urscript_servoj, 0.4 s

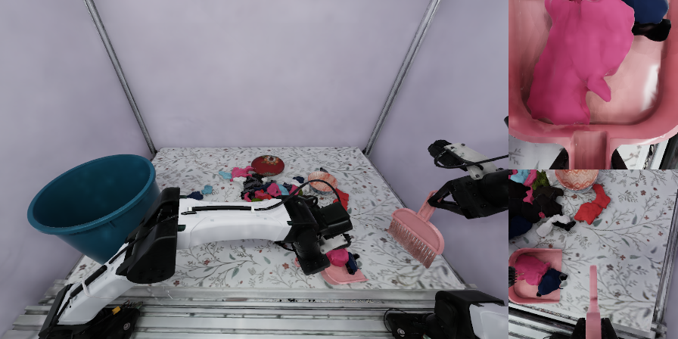R joints 1 50 72 -83 -7 -13, 173 -371 271, 49 13 -86, 28 -96 2, 7. L joints -75 144 127 -55 1 0, 146 -143 45, 8 -31 -95, -97 -25 0, 25. Camera -92 8 579, 77 2 -64, 2 -100 -1
servoj([0.0257, 0.8792, 1.2597, -1.4415, -0.1155, -0.2187]) # right
rq_move(235) # right
servoj([-1.3026, 2.5160, 2.2192, -0.9562, 0.0147, 0.0072]) # left
rq_move(187) # left

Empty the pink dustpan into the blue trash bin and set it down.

servoj([0.0976, 0.8249, 1.1423, -1.3066, -0.2500, -0.4946]) # right
rq_move(255) # right
rq_move(255) # left
